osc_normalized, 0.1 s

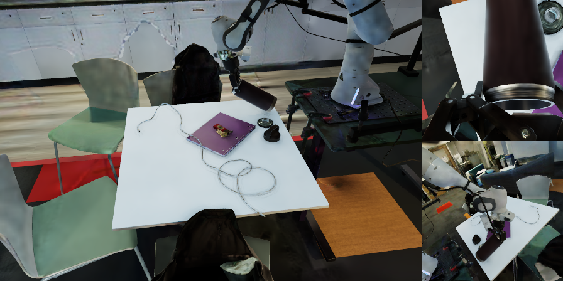R 450 -199 122, -31 13 -94, 32 95 3, 86. Camera 813 1122 860, -13 -78 -61, -99 17 0

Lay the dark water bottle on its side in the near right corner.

[0.021, -0.010, -0.082, 0.033, 0.102, -0.004, -0.03]
